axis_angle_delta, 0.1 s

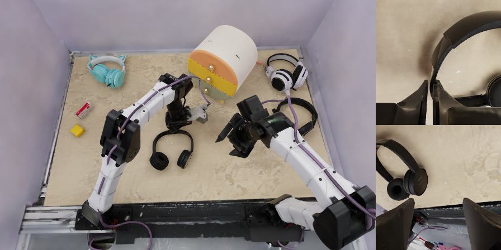R 227 -135 133, 21 29 -93, -58 -73 -36, 63. L 332 53 26, -28 -17 -94, -96 1 29, 6. Camera -26 -8 898, 40 1 -92, -2 -100 -1

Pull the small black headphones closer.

right gripper: 6.3
left position: 0.3 0.1 0.0; rotation: 0.50 -0.87 0.04 0.7; gripper: 4.5
